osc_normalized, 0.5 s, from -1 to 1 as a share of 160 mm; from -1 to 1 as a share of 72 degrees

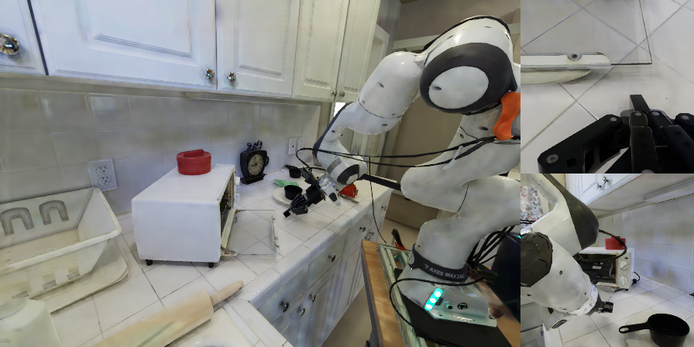R 457 -117 31, 71 24 -66, 31 -95 -2, 0. Camera 333 632 447, 29 -90 -32, -94 -32 5

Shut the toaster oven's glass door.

[0.205, 0.068, -0.017, 0.004, -0.008, -0.001, 1.00]
